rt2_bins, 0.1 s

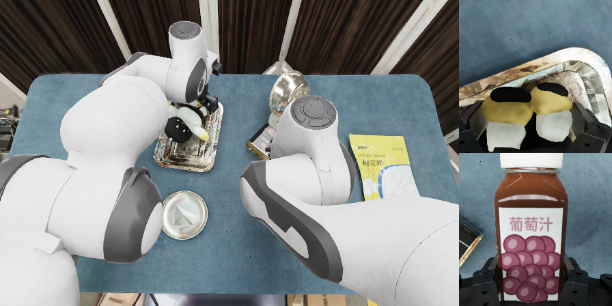R 455 -134 146, 0 0 -100, -100 2 0, 45. L 717 104 35, 0 0 -100, -47 -88 0, 73. Camera 228 -14 854, 37 1 -93, 5 -100 1

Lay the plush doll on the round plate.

0 128 128 128 128 128 128 238 128 128 128 128 128 128 158
